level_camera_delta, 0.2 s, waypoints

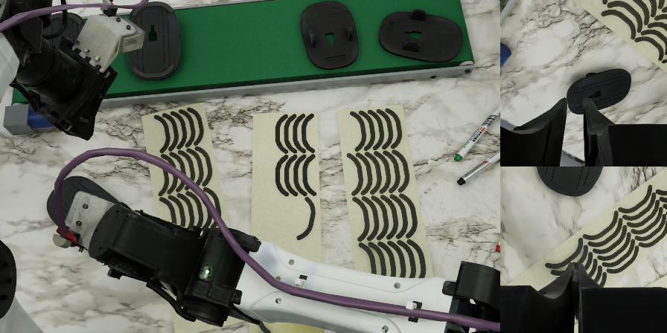R -191 754 204, -56 72 42, 38 -22 90, 0. L -294 709 367, 19 97 15, 74 -4 -68, 17. Camera 852, -9 92 38, 100 9 0

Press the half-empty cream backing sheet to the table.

R526503480510480491500 L526506493500491504501
